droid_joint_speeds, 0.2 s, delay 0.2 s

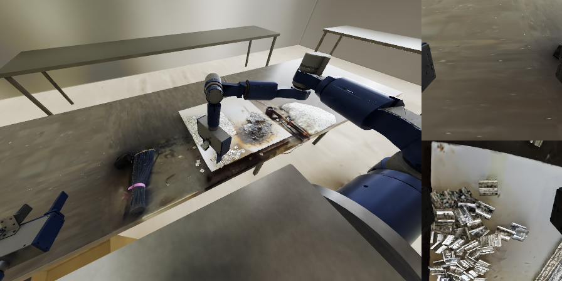R joints -7 72 6 -87 83 93 -35, 434 -187 75, 1 1 -100, 97 23 1, 85. L joints -71 -12 166 -153 76 83 -104, 450 398 135, 93 0 -36, -1 -100 -1, 86. Torso joints 557. Base. Head -25 50. Camera 114 -28 594, 58 -28 -76, -42 -91 0

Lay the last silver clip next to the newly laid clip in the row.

[-0.03, 0.00, -0.02, 0.00, -0.03, -0.03, -0.01, 0.00, 0.00, 0.00, 0.00, 0.00, 0.00, 0.00, 0.00, 0.00, 0.000, 0.000, 0.000, 0.00, 0.00, 0.00]
